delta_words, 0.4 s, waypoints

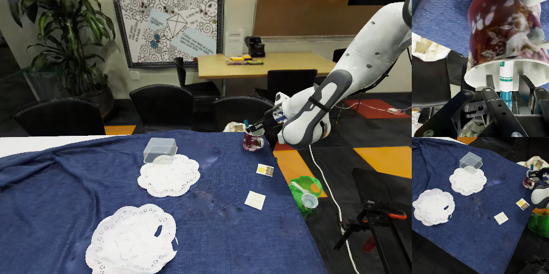R 207 493 783, -47 70 53, -75 0 -66, 36. Camera 588, -1 57 82, 100 1 0

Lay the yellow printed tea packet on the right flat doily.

R right 11 up 25 near 13 tipaway 0 open 1
